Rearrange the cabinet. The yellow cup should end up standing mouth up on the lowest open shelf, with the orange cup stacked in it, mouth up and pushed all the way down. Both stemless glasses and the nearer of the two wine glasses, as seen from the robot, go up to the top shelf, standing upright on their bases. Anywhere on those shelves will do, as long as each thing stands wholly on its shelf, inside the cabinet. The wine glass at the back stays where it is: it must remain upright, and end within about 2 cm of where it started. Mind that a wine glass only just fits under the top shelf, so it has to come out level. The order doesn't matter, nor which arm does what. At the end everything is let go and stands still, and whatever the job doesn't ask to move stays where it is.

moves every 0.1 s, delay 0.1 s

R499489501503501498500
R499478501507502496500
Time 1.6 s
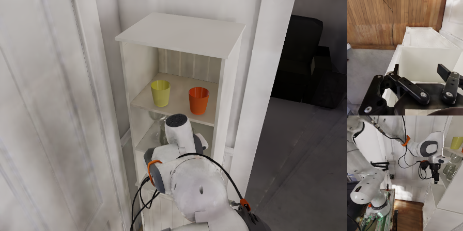C537 R514718426516598515407509536089e514618301

R498457503513504493500
R498440502519506490500
R499427501522507488500
R500422499524507486500
R502422498525508486500
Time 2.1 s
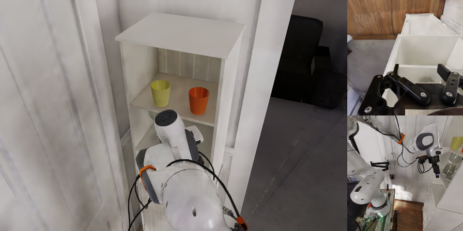C537 R511702429523592530409509541089e511620292

R503424499525508486500
R504427500524509486500
R505428503524509486500
R504429507524509486500
R503429510524508486500
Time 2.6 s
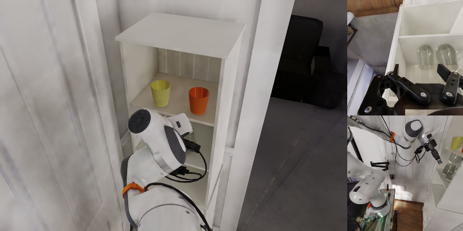C537 R509674429540575553415509552089e503626277

R503431515524508486500
R503433518524508487500
R502438525524509487500
R502442530523508487500
R501452534520507489500
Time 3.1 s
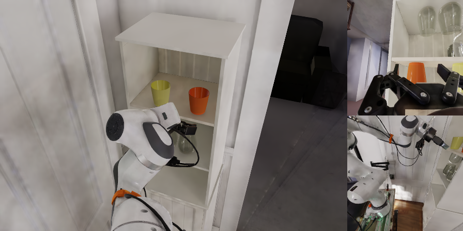C537 R509651435555549568421504561089e491631274

R501461535517506490500
R502471526513505493500
R503479518510504494500
R502485509506503496500
R501489505504502497500
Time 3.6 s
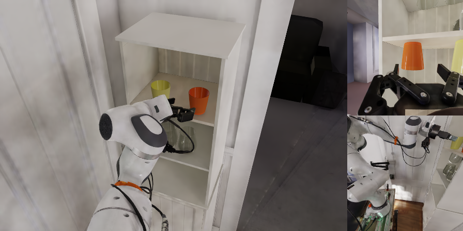C537 R509641445563532571425500566089e481633281

R500490502503501498500
R500491502503501498500
R501492502503501498500
R501493502503501498500
R501494501
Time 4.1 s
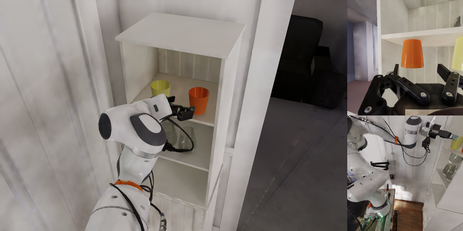C537 R509639445563530571425500567089e480633282

R500496501
R500498501
hold
hold
hold
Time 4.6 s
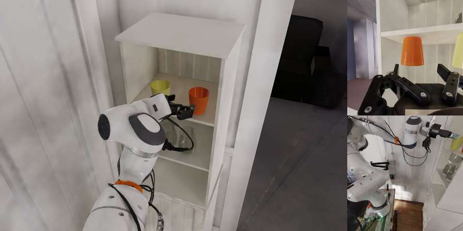C537 R509638445564528571426499567089e479634282

hold
R507501511
R515501522
R524502531
R529503537
R521503530
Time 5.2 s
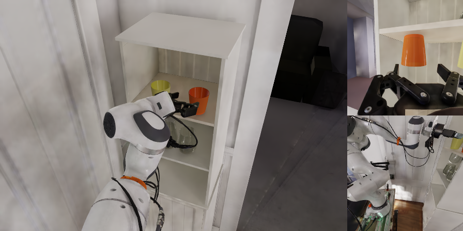C537 R514638450565526571426500568089e478633286

R518502528
R514501525
R512501523
R511501522
R510501519
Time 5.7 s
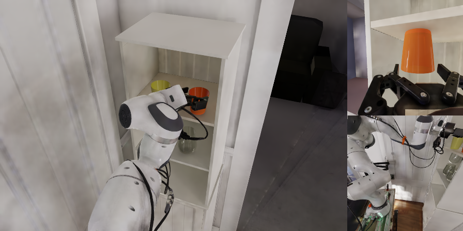C537 R522638459565527571426500568089e479630296

R508501516
R504501511
R500501508
R498501505
R498501504
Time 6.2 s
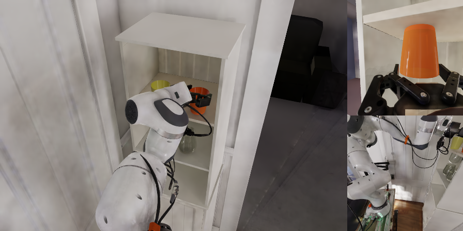C537 R525638463565527571426500567089e481628300

R498500503500500501460
R499500503499500501460
R500498502499500501460
R501497501499500500460
R502494497499500500460
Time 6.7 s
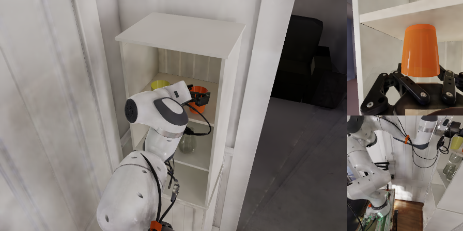C537 R524638463564528572426499567076e481628301

R503491493499500500460
R503491492
R502494492
R500497493
R500499494
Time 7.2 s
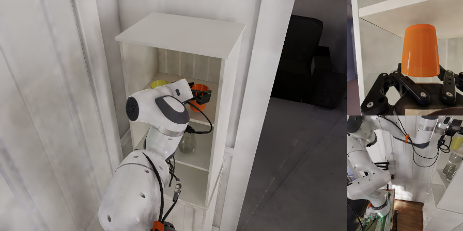C537 R525635463564527572426497567076e482628300

R500500494
R500500494
R500501494
R501502495
R501504496
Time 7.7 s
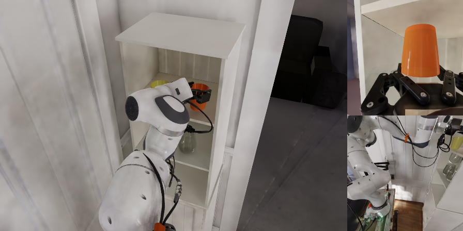C537 R525634463564527572425499567076e483627300

R501504498
R501504499
R500503499
hold
hold
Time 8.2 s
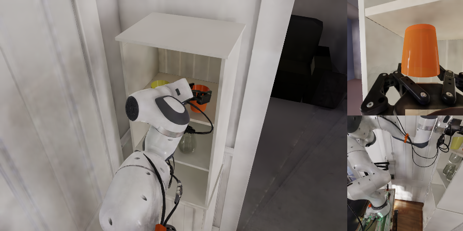C537 R525635462564528571426500567076e483627299

hold
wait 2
R500487500
R500475500
R500455500501499499490
R499440502501498499490
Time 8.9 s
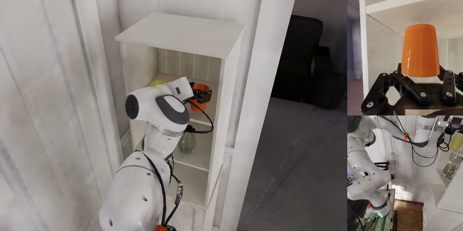C537 R525631461564528571426500567076e484627299

R497440504
R495447507500497501490
R482466513499497501490
R471481518499497501490
R461493522499497501490
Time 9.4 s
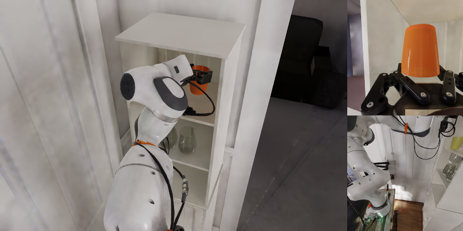C537 R523614461563527573424500565076e487625299

R456498524499497501490
R461497522
R464494523
R465493523503500502490
R467492523503500502490
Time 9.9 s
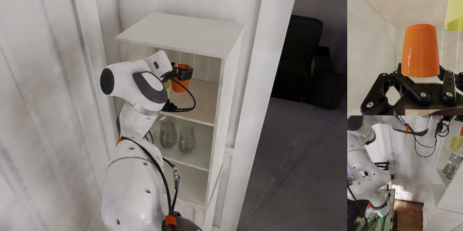C537 R506616466560530575421503562076e487625303

R471491521504500502490
R477490519504500501490
R482489517504501501490
R487489515504501501490
R490489514504501501490
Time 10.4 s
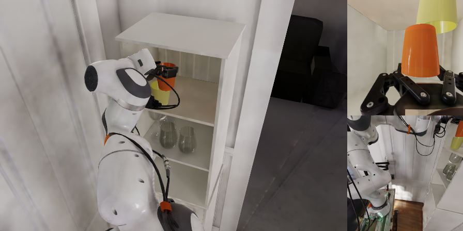C537 R494617471558531576420503560076e486625309

R495489512505501501490
R497489511505501501490
R497489510505502501490
R496489510504502501490
R495488510504502500490
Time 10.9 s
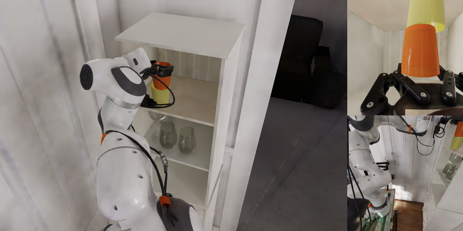C537 R489617473557531576420502560076e486625312

R496488510505501500490
R499488508505501501490
R502488507505502501490
R503488507505502501490
R504488507505502501490
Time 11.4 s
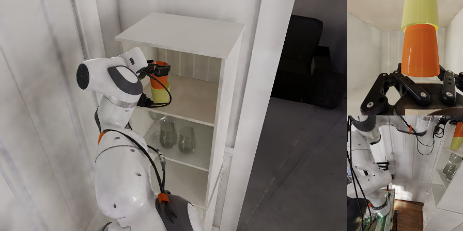C537 R487617474557531576420502559076e485626313

R504488506504502500490
R504488506504501500490
R503490505504501501490
R502494503
R501497502
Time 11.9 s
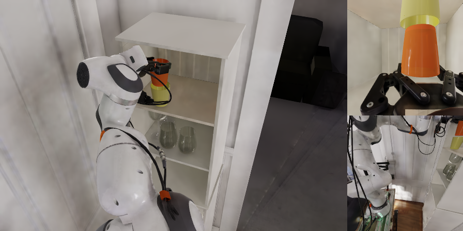C537 R488614475558528576420500561076e486626315

hold
hold
hold
hold
hold
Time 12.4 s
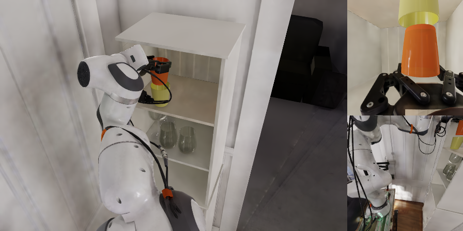C537 R488614476558528577420499560076e487625315

hold
R502510498
R503519496
R503531496
R501536496
R500529497
R500525497
R500520497
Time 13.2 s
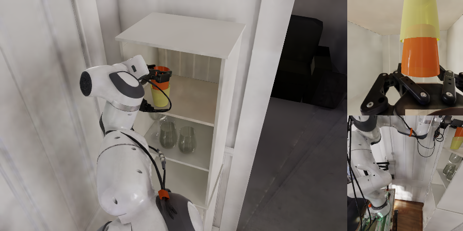C537 R489624475559530575421500562076e485626314

R501518498
R501516498
R501514498
R500512498
R500511497
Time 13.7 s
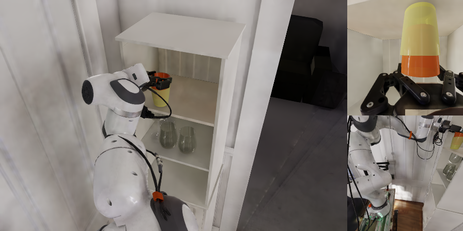C537 R489630475559529575421500562076e483627313

R500507497
R500508497
R500508498
R500507498
R500505498
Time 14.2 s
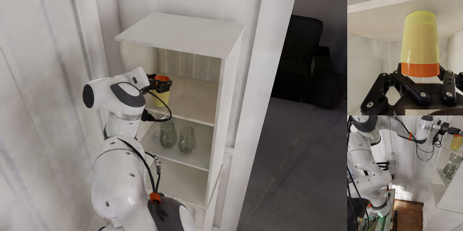C537 R489633475559529575421500562076e483627312

R500504498
R500504498
R500504498
R500504498500499500514
R500504498500499500513
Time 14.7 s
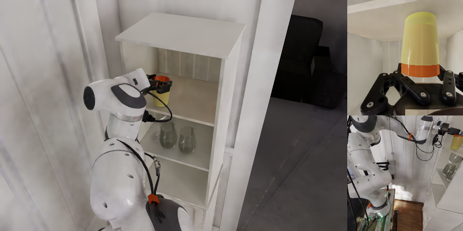C537 R489633475558528576421499561076e482627311

R500504498500500500513
R500502499500500500507
hold
R499496500
R499497501
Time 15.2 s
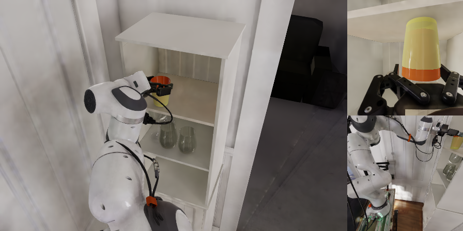C537 R489635475558528576421500561089e481628310

R499497501
R499498501
R499498501
R499498501
R499498501
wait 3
